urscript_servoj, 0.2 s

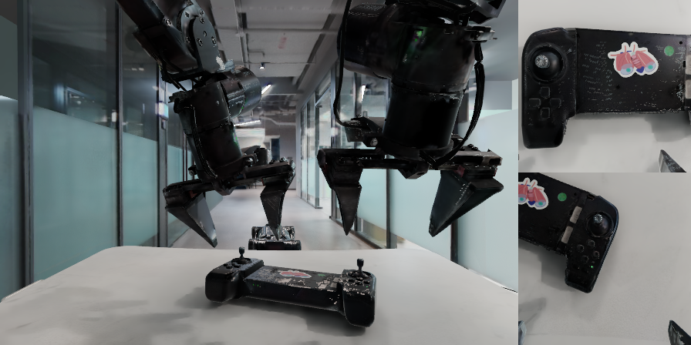R joints 33 91 55 -27 14 29, 320 -126 121, 45 3 -89, 5 -100 -1, 87. L joints -33 118 88 -36 3 -15, 398 33 94, 27 -27 -92, -33 -93 17, 87. Camera -23 7 182, 100 1 -2, 1 -100 0
servoj([0.5676, 1.5822, 0.9535, -0.4643, 0.2517, 0.5126]) # right
rq_move(4) # right
servoj([-0.5727, 2.0602, 1.5397, -0.6265, 0.0557, -0.2585]) # left
rq_move(3) # left

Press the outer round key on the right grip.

servoj([0.5665, 1.5724, 0.9578, -0.4644, 0.2617, 0.5121]) # right
rq_move(1) # right
servoj([-0.5679, 2.0108, 1.5260, -0.6027, 0.0725, -0.2519]) # left
rq_move(1) # left
